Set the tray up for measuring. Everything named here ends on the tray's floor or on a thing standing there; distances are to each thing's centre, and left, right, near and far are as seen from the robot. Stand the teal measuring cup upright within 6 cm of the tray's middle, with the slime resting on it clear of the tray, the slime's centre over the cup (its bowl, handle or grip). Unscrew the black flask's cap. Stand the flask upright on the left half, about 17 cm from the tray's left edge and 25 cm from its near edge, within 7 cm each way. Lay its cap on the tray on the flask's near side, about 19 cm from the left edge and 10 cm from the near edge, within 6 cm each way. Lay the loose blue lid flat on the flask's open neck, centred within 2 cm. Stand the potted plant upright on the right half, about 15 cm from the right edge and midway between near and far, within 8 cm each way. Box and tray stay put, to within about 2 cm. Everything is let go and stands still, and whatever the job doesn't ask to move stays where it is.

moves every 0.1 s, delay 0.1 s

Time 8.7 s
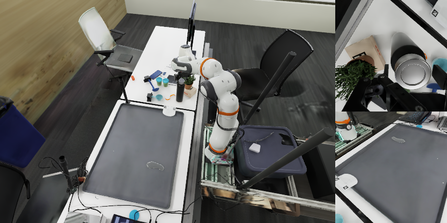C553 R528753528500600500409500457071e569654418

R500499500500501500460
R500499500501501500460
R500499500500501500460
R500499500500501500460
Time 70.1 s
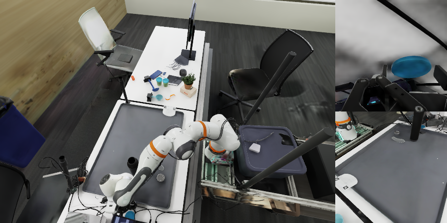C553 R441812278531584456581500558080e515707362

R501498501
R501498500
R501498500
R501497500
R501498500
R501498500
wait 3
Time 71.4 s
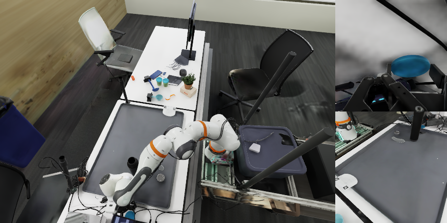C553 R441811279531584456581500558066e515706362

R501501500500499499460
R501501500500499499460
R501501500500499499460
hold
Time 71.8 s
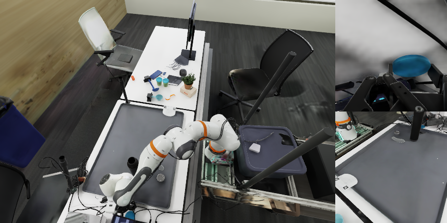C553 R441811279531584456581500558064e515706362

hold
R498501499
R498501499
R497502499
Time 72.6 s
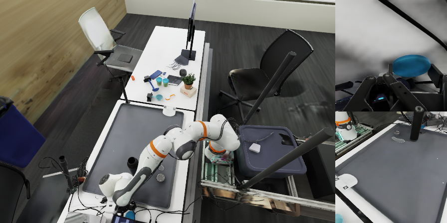C553 R441811278532584457581499559064e515707362

hold
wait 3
R496492507
R492483513
R484465524
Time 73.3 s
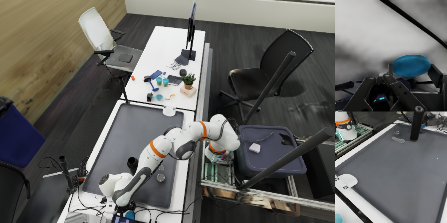C553 R441811279532584456581499559064e515707362

R478449534
R474436542500504500490
R473428546500508500490
R476426546501514500490
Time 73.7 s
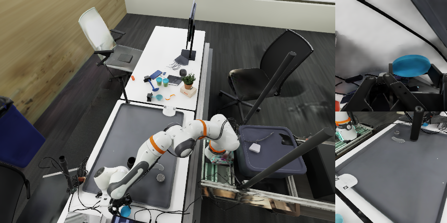C553 R433800286531584455582500557064e515704365

R480426544501518499490
R486427543500521499490
R492429543500524498490
R498430544500526498490
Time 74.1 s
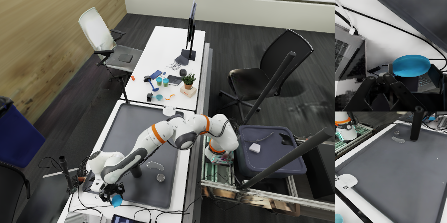C553 R422780299522584451591501542064e517694372

R501431544500528499490
R511433544500529499490
R520435544501529499490
R531438546501529499490
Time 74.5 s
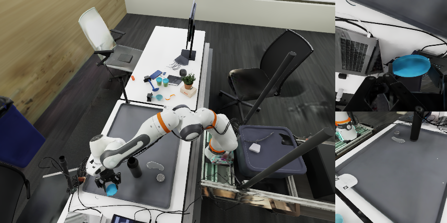C553 R418761310510584446598500518064e524680378

R538441548501530500490
R547444551501530500490
R543462540501522500490
R547465542500522500490
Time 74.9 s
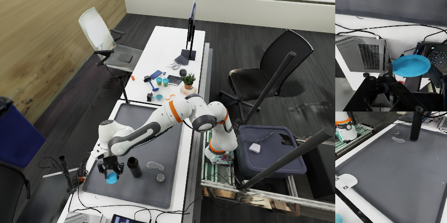C553 R422743322496584446600499492064e539664382

R546475541500520501490
R546481544500520501490
R547485546500519501490
R540490535500514501490
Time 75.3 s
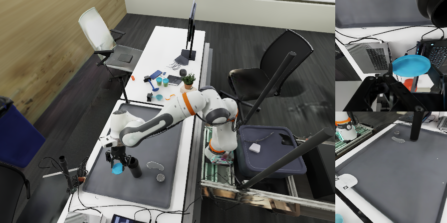C553 R429736331488584448597499477064e552655385

R537500531500512501490
R533508526500511501490
R530513524500510501490
R527513523500509501490
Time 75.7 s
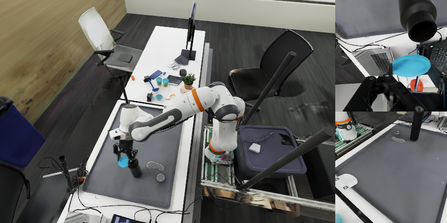C553 R437735341483585449594499465064e564650387

R525510521500508501490
R520506516500506502490
R517505511500505502490
R514506508500504502490
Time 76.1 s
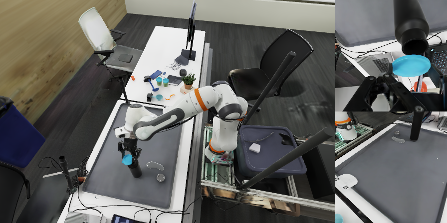C553 R440738345481585450592498461064e567649388

R512508507500504502490
R511509506500504503490
R511509506500504503490
R511509505500503503490
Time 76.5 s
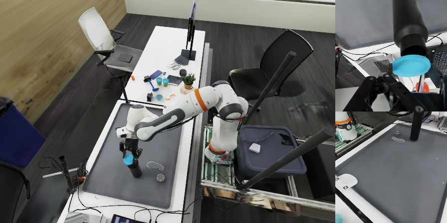C553 R441740346480585451591497458064e568649388

R511506504501502503490
R510503503501501503490
R510501503501501503490
R509500503500501503490
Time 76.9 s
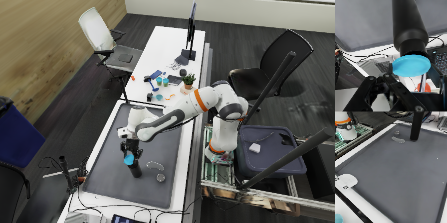C553 R442742347479585451590497457064e568649388

R509500503500501503490
R509500503501501503490
R510500502
R509500501
R506500501
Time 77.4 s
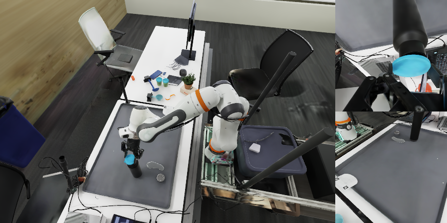C553 R443742347477585452590499456064e570648388

R503500501
hold
R498501501
R497501501
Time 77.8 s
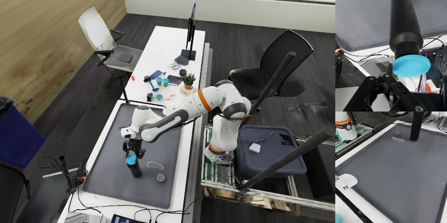C553 R445742347476584452590500456064e572648388

R497501500
R497501499
R498501499
R498501499
R497501499
R497501499
R497501499
R497500499
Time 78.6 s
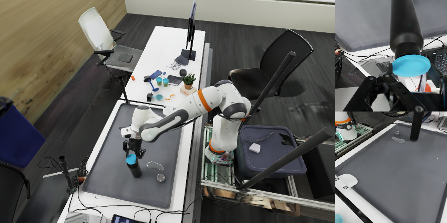C553 R445742347476585452590500456064e572648388

R497499499
R498499500
hold
hold
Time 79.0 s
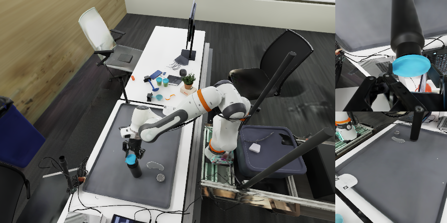C553 R444743347476585452590500456064e571648388

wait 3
R501503500
R501506500
R501509500
R501508500
R501508501
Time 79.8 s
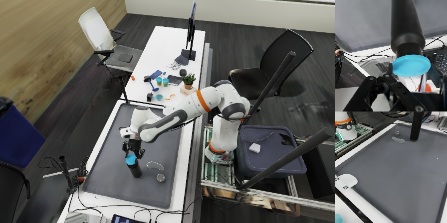C553 R444744347477584452590499456064e571648388

R500507501
R500505501
R500504501
R500503502
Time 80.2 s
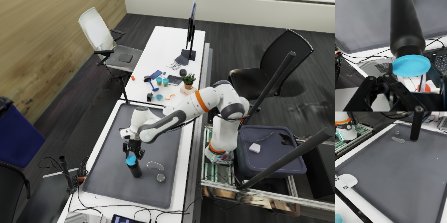C553 R444745347478584451590499456064e570648388

R500502502
R501502501
R502502501
R503502500
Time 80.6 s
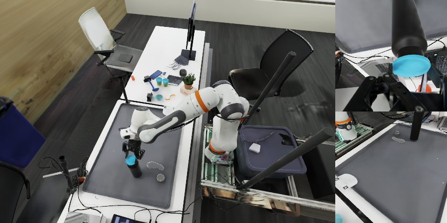C553 R443746347477584452590500456064e569649388

R503501500
R503501500
R503501499
R503501500
R503501500
R503501500
R503501500
R503501500
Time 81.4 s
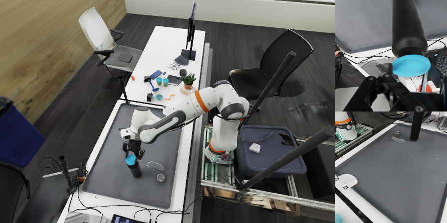C553 R443746347476584452590500456064e569648388

R502501500
hold
hold
R500501501499500500524
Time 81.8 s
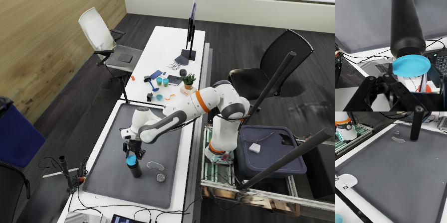C553 R444746347476584452590500456064e570648388

R500501501499500500524
R499501501500500500524
R498498501500500500517
R495495500499500501508
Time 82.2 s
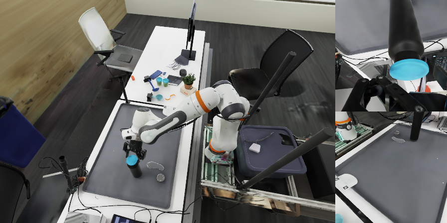C553 R445747347477585452590499456079e570648388

R495494500
R495494500
R496495500
R497496499
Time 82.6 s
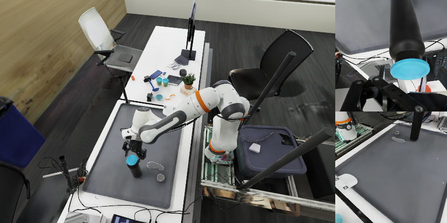C553 R445747348476584452590500456088e570648388

R498498499
hold
hold
hold
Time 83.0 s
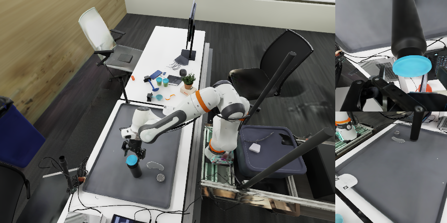C553 R444746348476584451590500456088e570648388

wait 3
R501489499
R501477499
R502465512501502499500
R504458526503504498500
R508466541504506497500
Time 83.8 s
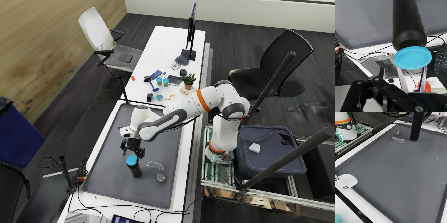C553 R443742347476583450590500457088e571648388

R511476550505508497500
R512487554505508497500
R511495540504507497500
R513500539504507497500
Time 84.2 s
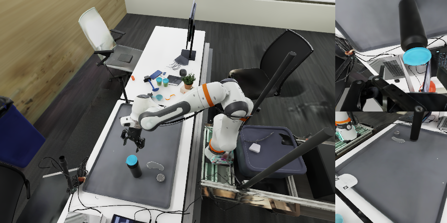C553 R443732361474585453588500452088e576647390

R514503540505507496500
R515505547505508496500
R515504538504507496500
R516505539504508496487
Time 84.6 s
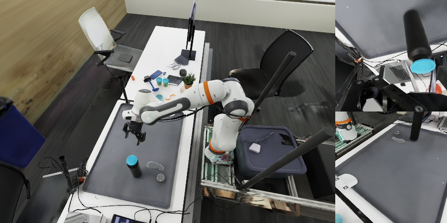C553 R443733371473586456585500448088e577647391

R516506541505509496487
R517508546506510496490
R516506537505508496500
R516507538505508496500
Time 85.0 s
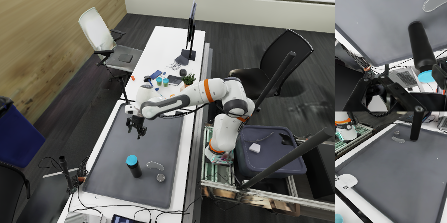C553 R445735384472588461581500441074e578647393

R516508539505509496500
R517510544505510496500
R515508536504509496500
R515509537505510496500
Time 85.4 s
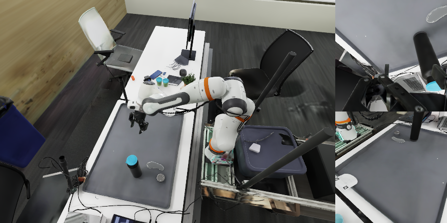C553 R446737394472589465577500437074e578647393

R515510539505510496500
R515512544506511496500
R512510536505509496500
R511512538505510496500
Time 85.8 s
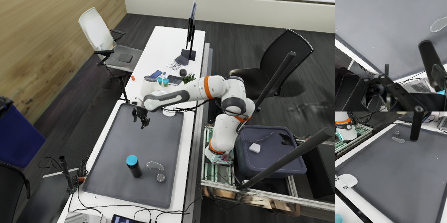C553 R449739407472591469572499430074e578647395

R510514540505511496500
R510517545506512495500
R508515537505510496500
R507515539505511496500
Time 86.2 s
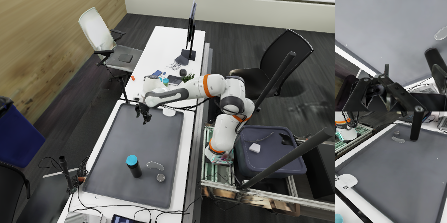C553 R451741416473592473567498426074e578647395

R506515541506512496500
R506517547506513496500
R504513538506510497500
R503514540506510496500
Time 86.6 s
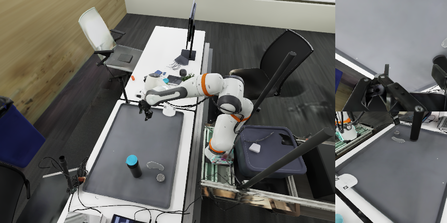C553 R454745427474594478560498420074e576647397

R502514542506511496500
R502515548506513495500
R501513539505511496500
R500514541505511496500
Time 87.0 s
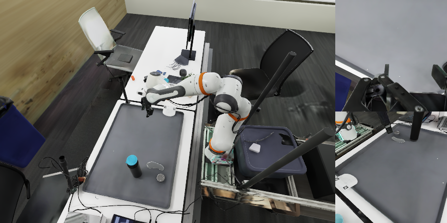C553 R456749438475595482553498415074e574648398

R500514543505511496500
R500516549505512495500
R499513541505510496500
R499514542505510496500
